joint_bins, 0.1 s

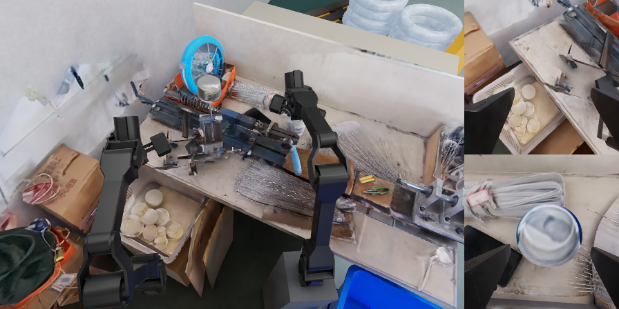R joints 2 119 103 -41 18 25, 528 -263 127, 53 -29 -80, -48 -88 0, 86. L joints 3 70 62 -43 -7 -20, 331 266 192, 62 14 -77, 38 -92 13, 86. Camera -158 18 891, 56 -3 -83, -5 -100 1

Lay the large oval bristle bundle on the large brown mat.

124 111 113 126 124 128 255 132 132 121 131 124 110 255
